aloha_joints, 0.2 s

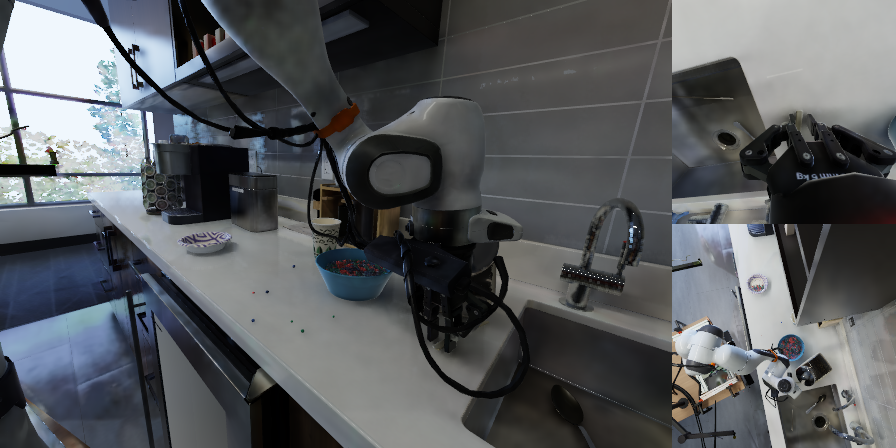R joints -17 18 -29 -127 18 149 -31, 406 -420 167, 10 -8 -99, 47 88 -2, 28. Camera -8 -443 433, 86 45 -23, 47 -88 3
[-0.294, 0.306, -0.506, -2.208, 0.318, 2.594, -0.549, 0.32]

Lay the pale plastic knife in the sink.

[-0.328, 0.331, -0.476, -2.193, 0.370, 2.601, -0.611, 0.32]
